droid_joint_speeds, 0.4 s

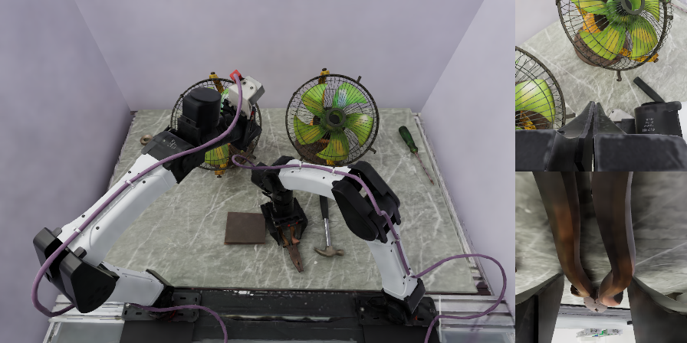R joints 48 125 90 -65 -6 30, 200 -34 12, -18 -6 -98, 30 -95 0, 61. L joints -34 78 81 -23 9 3, 336 50 336, 68 -65 -33, -69 -73 1, 0. Camera -162 24 872, 57 4 -82, 2 -100 -3

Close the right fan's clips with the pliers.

[0.00, -0.02, 0.02, -0.03, 0.00, 0.00, 1.00, 0.00, 0.00, 0.00, 0.00, 0.00, 0.00, 1.00]
